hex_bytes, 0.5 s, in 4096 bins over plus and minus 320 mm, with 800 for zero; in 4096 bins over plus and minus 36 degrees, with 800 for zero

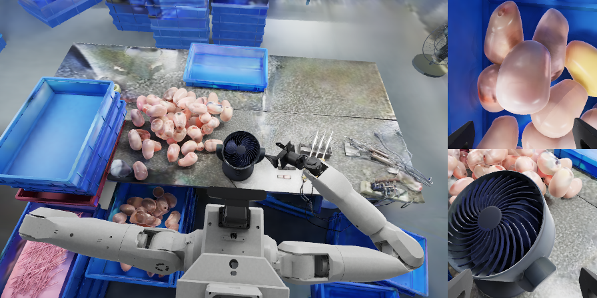R 251 992 564, -66 43 62, 68 -1 74, 83. L -332 1404 159, -1 98 -18, -100 0 4, 76. Camera 1304, 2 87 50, 100 -2 0

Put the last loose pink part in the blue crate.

8008008008008008001077267F965A7FA7DD80E10F
